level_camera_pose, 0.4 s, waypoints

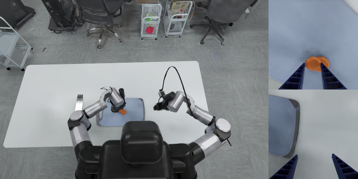R 174 1149 349, -28 94 20, 95 23 23, 70. L -129 1235 359, 0 100 0, 79 0 61, 33. Camera 1275, -1 92 40, 100 1 0
R543787337472594520595523523070 L468809340500600500579500561033

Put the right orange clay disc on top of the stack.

R544787337 L473809339500600500580500560026
